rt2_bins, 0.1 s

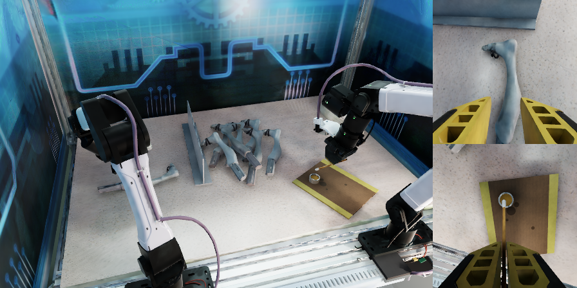R 218 -215 126, 19 8 -98, 39 -92 0, 3. L 374 342 86, 18 -59 -78, -98 -13 -13, 31. Camera -428 303 751, 77 -20 -60, -24 -97 1

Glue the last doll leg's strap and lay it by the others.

0 131 128 128 127 130 129 255 130 124 122 128 127 129 105
